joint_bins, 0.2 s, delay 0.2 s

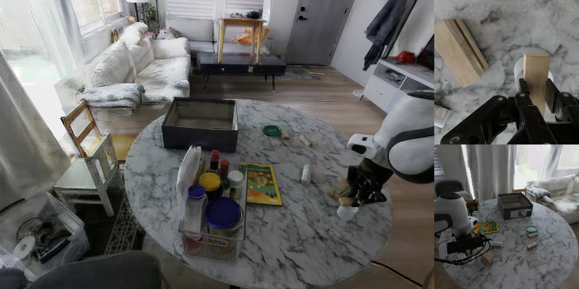R joints -20 2 1 -152 2 156 -76, 399 -138 74, 0 0 -100, -81 58 0, 24. Camera 361 470 583, 59 -53 -61, -63 -77 6

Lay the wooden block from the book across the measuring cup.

128 132 128 128 128 131 128 35
